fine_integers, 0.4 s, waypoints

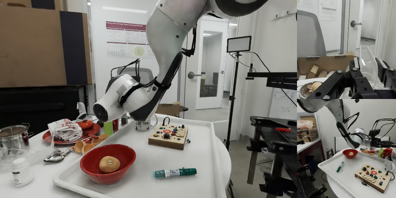R 685 -216 207, 0 -100 8, -100 1 4, 26. Camera 345 492 322, 40 -90 -19, -91 -41 0
68461,-21608,20712,11611,-11228,12158,2629

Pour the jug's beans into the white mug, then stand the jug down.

69028,-21563,21208,10868,-10718,12914,26
